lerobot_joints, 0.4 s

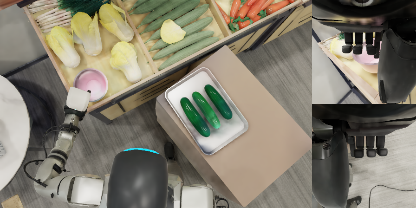R joints 4 -17 19 73 3 -5 -1, -48 -190 128, 25 70 -67, 18 -72 -67, 104, tips -60 46 186, -63 166 190, -53 90 120, -71 98 115, -89 105 108. L joints -6 54 -29 18 52 7 21, 291 299 304, 29 -1 -96, -93 24 -28, 65, tips -28 -60 190, -30 -143 198, -30 -90 129, -51 -94 125, -70 -100 123. Camera 105 -25 1346, 20 2 -98, 9 -100 0
{"right_j1.pos": 4.4, "right_j2.pos": -16.7, "right_j3.pos": 19.3, "right_j4.pos": 73.3, "right_j5.pos": 2.6, "right_j6.pos": -4.5, "right_j7.pos": -0.8, "right_grip.pos": 100, "right_thumb_x.pos": -60.4, "right_thumb_y.pos": 46.1, "right_thumb_z.pos": 185.9, "right_index_x.pos": -62.8, "right_index_y.pos": 165.9, "right_index_z.pos": 190.4, "right_middle_x.pos": -52.9, "right_middle_y.pos": 90.2, "right_middle_z.pos": 120.1, "right_ring_x.pos": -70.9, "right_ring_y.pos": 98.2, "right_ring_z.pos": 115.0, "right_little_x.pos": -89.1, "right_little_y.pos": 105.1, "right_little_z.pos": 108.0, "left_j1.pos": -6.0, "left_j2.pos": 54.4, "left_j3.pos": -28.9, "left_j4.pos": 17.9, "left_j5.pos": 52.2, "left_j6.pos": 7.0, "left_j7.pos": 20.7, "left_grip.pos": 61, "left_thumb_x.pos": -27.8, "left_thumb_y.pos": -60.2, "left_thumb_z.pos": 190.0, "left_index_x.pos": -29.9, "left_index_y.pos": -143.3, "left_index_z.pos": 197.6, "left_middle_x.pos": -30.1, "left_middle_y.pos": -90.0, "left_middle_z.pos": 129.0, "left_ring_x.pos": -50.9, "left_ring_y.pos": -94.2, "left_ring_z.pos": 124.6, "left_little_x.pos": -69.7, "left_little_y.pos": -100.4, "left_little_z.pos": 122.8}

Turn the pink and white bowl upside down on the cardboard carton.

{"right_j1.pos": 4.4, "right_j2.pos": -16.7, "right_j3.pos": 19.3, "right_j4.pos": 73.3, "right_j5.pos": 2.6, "right_j6.pos": -4.5, "right_j7.pos": -0.8, "right_grip.pos": 100, "right_thumb_x.pos": -60.4, "right_thumb_y.pos": 46.1, "right_thumb_z.pos": 185.9, "right_index_x.pos": -62.8, "right_index_y.pos": 165.9, "right_index_z.pos": 190.4, "right_middle_x.pos": -52.9, "right_middle_y.pos": 90.2, "right_middle_z.pos": 120.1, "right_ring_x.pos": -70.9, "right_ring_y.pos": 98.2, "right_ring_z.pos": 115.0, "right_little_x.pos": -89.1, "right_little_y.pos": 105.1, "right_little_z.pos": 108.0, "left_j1.pos": -8.9, "left_j2.pos": 56.9, "left_j3.pos": -29.3, "left_j4.pos": 18.3, "left_j5.pos": 54.1, "left_j6.pos": 5.7, "left_j7.pos": 20.0, "left_grip.pos": 49, "left_thumb_x.pos": -27.7, "left_thumb_y.pos": -64.7, "left_thumb_z.pos": 189.1, "left_index_x.pos": -29.7, "left_index_y.pos": -138.2, "left_index_z.pos": 196.4, "left_middle_x.pos": -30.1, "left_middle_y.pos": -90.0, "left_middle_z.pos": 129.0, "left_ring_x.pos": -50.9, "left_ring_y.pos": -94.2, "left_ring_z.pos": 124.6, "left_little_x.pos": -69.7, "left_little_y.pos": -100.4, "left_little_z.pos": 122.8}
